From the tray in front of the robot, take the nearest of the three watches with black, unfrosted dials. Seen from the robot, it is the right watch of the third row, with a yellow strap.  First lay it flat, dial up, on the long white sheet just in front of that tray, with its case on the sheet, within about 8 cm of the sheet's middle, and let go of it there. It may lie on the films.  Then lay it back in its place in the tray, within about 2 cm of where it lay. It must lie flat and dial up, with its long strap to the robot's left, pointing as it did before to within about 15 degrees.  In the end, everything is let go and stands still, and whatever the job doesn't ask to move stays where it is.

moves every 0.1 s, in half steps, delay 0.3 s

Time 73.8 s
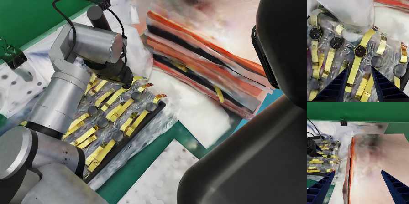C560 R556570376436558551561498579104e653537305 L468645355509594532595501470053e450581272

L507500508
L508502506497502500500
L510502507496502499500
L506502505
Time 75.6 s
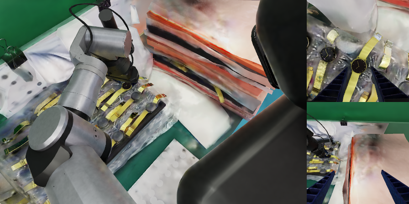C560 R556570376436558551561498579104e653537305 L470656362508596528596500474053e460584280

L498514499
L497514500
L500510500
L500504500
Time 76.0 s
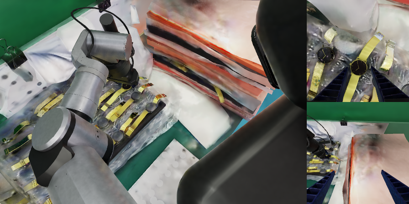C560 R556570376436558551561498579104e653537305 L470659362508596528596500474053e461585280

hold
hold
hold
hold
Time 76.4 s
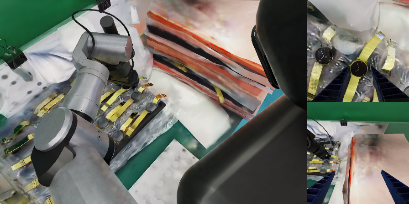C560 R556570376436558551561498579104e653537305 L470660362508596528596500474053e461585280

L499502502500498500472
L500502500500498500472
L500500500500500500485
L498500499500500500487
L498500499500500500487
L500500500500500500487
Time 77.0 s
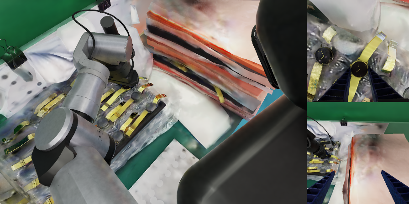C560 R556570376436558551561498579104e653537305 L470660362508596528597500474038e461585280

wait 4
L501474498
L504450495
L514426475
L522418451503504500490
L525452441503512500490
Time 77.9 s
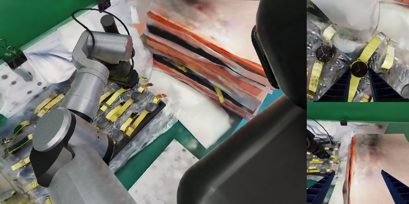C560 R556570376436558551561498579104e653537305 L470657361507596528597500474038e459585279

L524486435500514500490
L523500430498514499490
L515498456501510498490
L514500455500508500490
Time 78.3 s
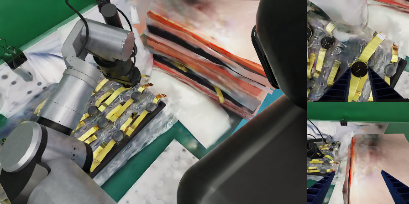C560 R556570376436558551561498579104e653537305 L474645349509596528595500470038e450583271

L517500440500508500490
L520500430500510500490
L515500454500508500490
L515500454500508500490
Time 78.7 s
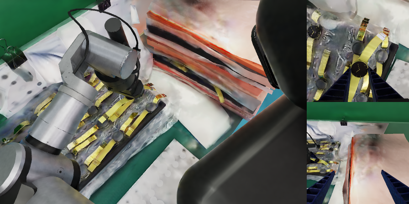C560 R556570376436558551561498579104e653537305 L477645337511596527593500463038e445586263

L517500440501508498490
L520502430500510500490
L514500455500506500490e483490470
L514500455500508500490e483486470
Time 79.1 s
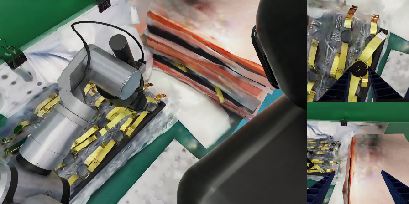C560 R556570376436558551561498579104e653537305 L481646326512596527591500458038e441587256

L515502441502510501490
L521506428500510500490
L515504454500508500490
L513510457501508498490
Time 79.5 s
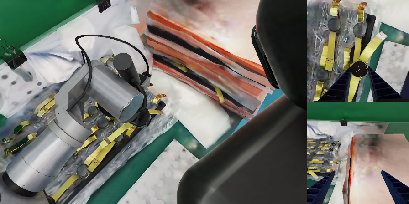C560 R556570376436558551561498579104e653537305 L484646314514596526588500453038e438586248

L515518444501508498490
L519522432500510500490
L514514455500508500490
L511524458
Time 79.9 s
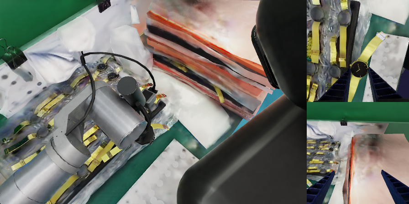C560 R556570376436558551561498579104e653537305 L486648303515595525585500448038e436587239

L512536454
L519544439
L513528460
L511534463
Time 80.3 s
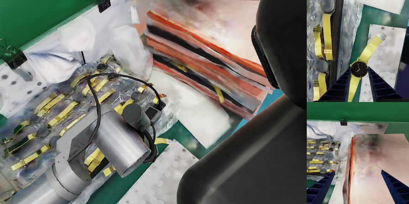C560 R556570376436558551561498579104e653537305 L489654293516595525584501445038e435588231

L509546462
L514556448
L511536466
L511538466
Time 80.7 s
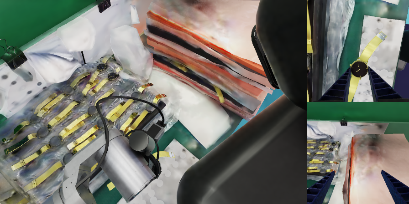C560 R556570376436558551561498579104e653537305 L491662285516595526584501445038e437591223

L511550466
L512556454
L507538468
L506536479
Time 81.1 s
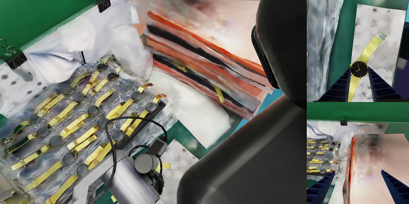C560 R556570376436558551561498579104e653537305 L493671278516595526583501445038e439594215

L506536489
L507534488
L506528492
L505522494e513516490
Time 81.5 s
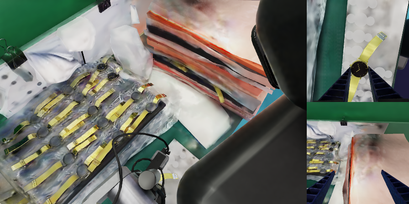C560 R556570376436558551561498579104e653537305 L494679273516595525584500445038e442596210

L505518494
L502514497
L504512498
L504512498
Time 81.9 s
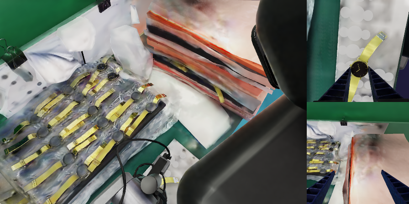C560 R556570376436558551561498579104e653537305 L495684271516596525584500445038e444599209

L502512497
L502510497
L504506498
L503504500
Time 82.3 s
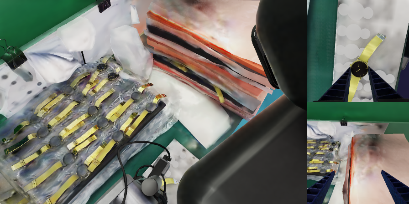C560 R556570376436558551561498579104e653537305 L495686271516596525584500445038e445600208

hold
hold
hold
hold
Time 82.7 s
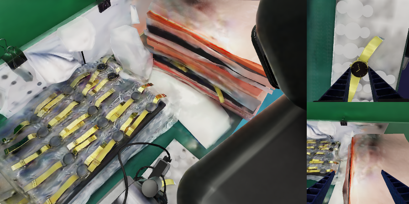C560 R556570376436558551561498579104e653537305 L495687270516596525584500445038e445600207

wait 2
L502504501
L500508500
L500508500
L500510500
L500510500
L498510499
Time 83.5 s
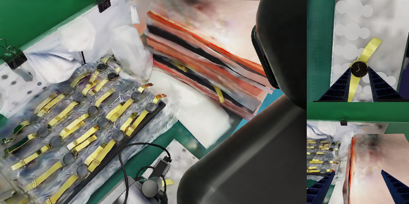C560 R556570376436558551561498579104e653537305 L496689270516596525584500445038e446601208

L500500500
L500500500
hold
hold
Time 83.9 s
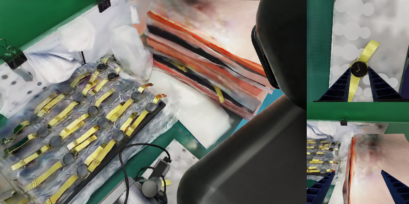C560 R556570376436558551561498579104e653537305 L496690271516595525583500445038e446601208

L500500500500500500515
L500500500500500500515
L500500500500500500511
hold
L501486498
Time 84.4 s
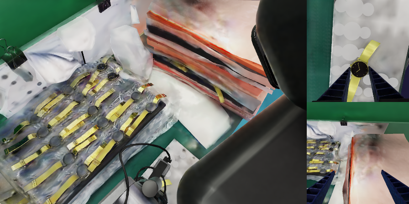C560 R556570376436558551561498579104e653537305 L495690271516595525583501445050e446601208

L501472498
L498464503
L496464505
L495480504
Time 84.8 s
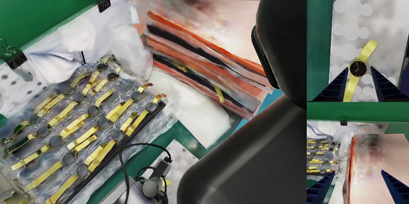C560 R556570376436558551561498579104e653537305 L496687270517596524583500445052e446600208

L496492502
L496498502
L496498502
L496498502
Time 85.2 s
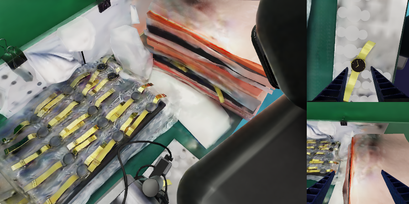C560 R556570376436558551561498579104e653537305 L496683270517595525583500445052e444599208

L496498502
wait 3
L499510502
L499520502
L500522500
L502518497
L504514498
L504514498
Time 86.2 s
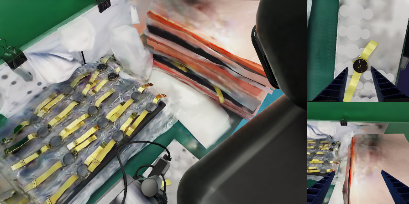C560 R556570376436558551561498579104e653537305 L495685271516595525584500445052e445599208

L503514500
L501514498
L501512498
L502506497
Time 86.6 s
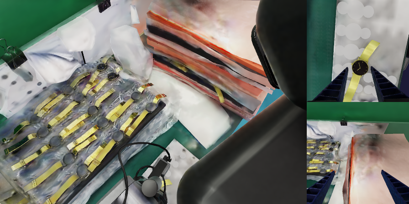C560 R556570376436558551561498579104e653537305 L495688271516595525584500445052e445600208

L504502498
L503502500
hold
hold
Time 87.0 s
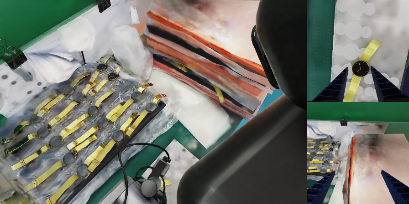C560 R556570376436558551561498579104e653537305 L495690271516595525583500445052e446601208

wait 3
L501500498498500499473
L501500498498500499472
L499500502499500502485
L499500502499500502487
L500500500500500500487
L500500500500500500487
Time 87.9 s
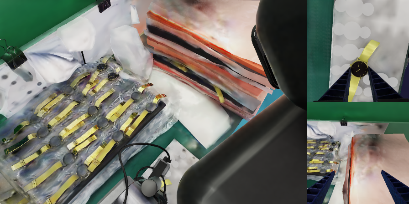C560 R556570376436558551561498579104e653537305 L496690270516596524583500445038e446601208

hold
hold
hold
hold
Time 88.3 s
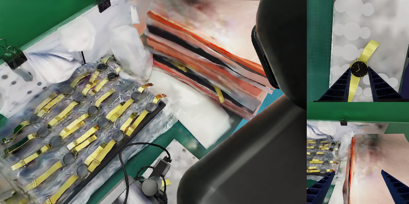C560 R556570376436558551561498579104e653537305 L496690271516596524583500445038e445600209

L498476503
L492452507
L490422527
L485404539
L484400561
L483406570
L483410580
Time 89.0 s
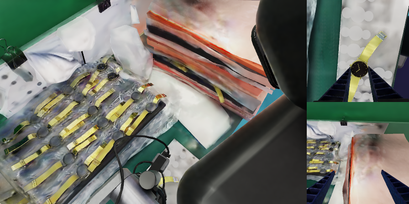C560 R556570376436558551561498579104e653537305 L494679273517596523584499445038e442597212

L481412581e487484570
L477422590e495486574
L476432595
L477454588504494501490
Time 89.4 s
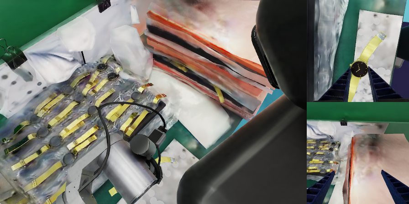C560 R556570376436558551561498579104e653537305 L491659286517596523583499445038e437592225

L479474577503488500490
L482484567500488500490
L488488546502492501490
L488492546500492500490
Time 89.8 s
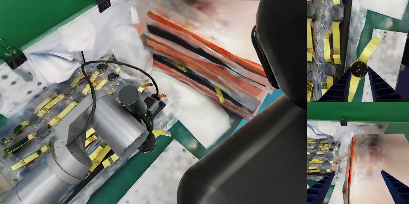C560 R556570376436558551561498579104e653537305 L487648304516596525585500447038e437590239

L484496561500490500490e507484543
L481496571500490500490e509482547
L489498544500494500490
L489498544500494500490
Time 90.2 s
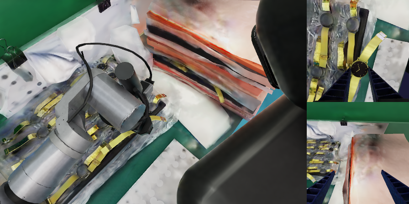C560 R556570376436558551561498579104e653537305 L483646317513596526589500454038e439589248

L485500559500492500490
L481496571500490500490
L488498546500492500490
L488498546500492500490
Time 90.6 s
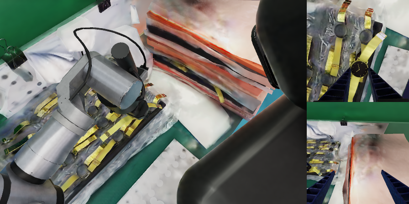C560 R556570376436558551561498579104e653537305 L481646326512596526591500458038e441587255

L484500561500492500490
L480496573503490500490
L486498545500492500490
L486502545500492500490
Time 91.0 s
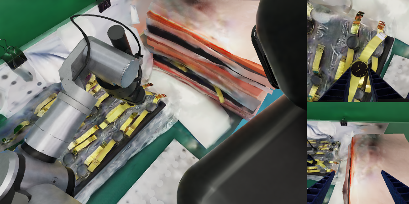C560 R556570376436558551561498579104e653537305 L477645340511596527593500464038e446585264

L484504561500490500490
L480504570500486500490
L486502542500490500490
L488522526
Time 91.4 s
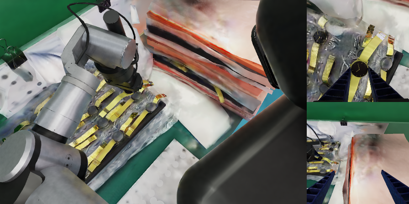C560 R556570376436558551561498579104e653537305 L475646349509596527595500470038e450584271

L489540524
L490540520
L491530516
L492524514
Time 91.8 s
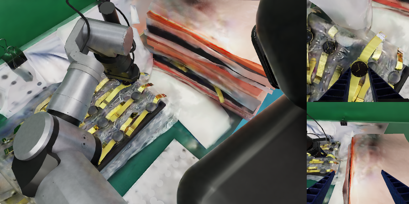C560 R556570376436558551561498579104e653537305 L472649358508596528597500474038e456582277

L494518511
L498514506
L500514503
L502514501
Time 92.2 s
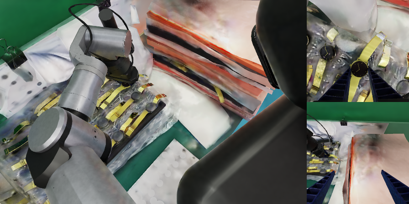C560 R556570376436558551561498579104e653537305 L470656361508596528597499475038e460584280

L500514500
L500512500
L500512500
L500512500
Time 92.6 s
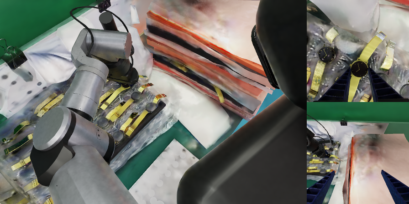C560 R556570376436558551561498579104e653537305 L470658362508596528597500475038e461585280

L500508500
hold
hold
hold
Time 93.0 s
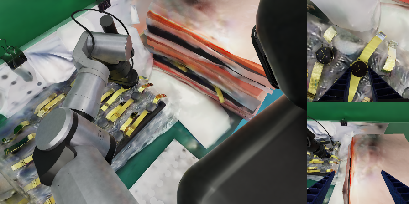C560 R556570376436558551561498579104e653537305 L470660362508596528597500475038e462585280

L502500501502500501515
L502500501502500501515
L501500498500500500511
hold
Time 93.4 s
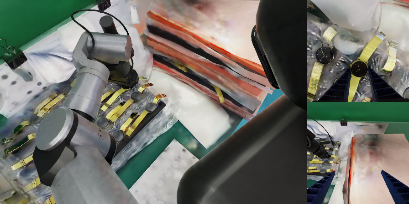C560 R556570376436558551561498579104e653537305 L470660362507596528597500475041e462585280

L500474497
L498448496
L496422489
L494410475
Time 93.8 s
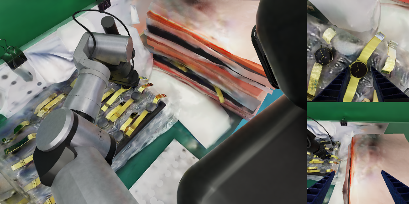C560 R556570376436558551561498579104e653537305 L470659361507596528597500475052e460584280

L492424471
L496440472
L498468483
L501490496
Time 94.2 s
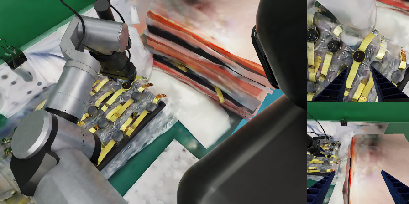C560 R556570376436558551561498579104e653537305 L468643357507596528597500475052e454580277

hold
hold
hold
hold
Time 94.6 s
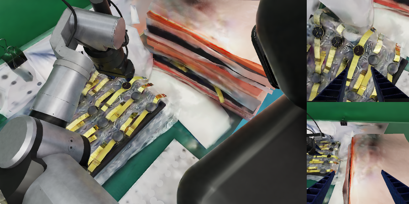C560 R556570376436558551561498579104e653537305 L468639355507596529597500475052e451579275

hold
hold
hold
hold
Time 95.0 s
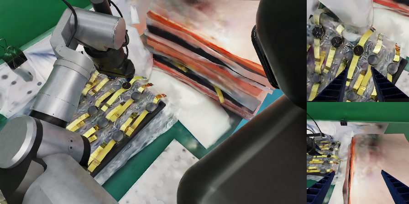C560 R556570376436558551561498579104e653537305 L468639355507596528597500475052e451579275

hold
hold
hold
hold
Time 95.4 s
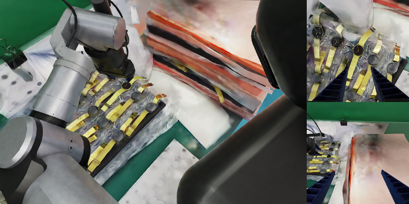C560 R556570376436558551561498579104e653537305 L468639355507596528597500475052e451579275

hold
hold
hold
hold
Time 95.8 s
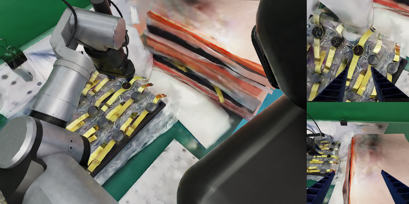C560 R556570376436558551561498579104e653537305 L468639355507596528597500475052e451579275

done
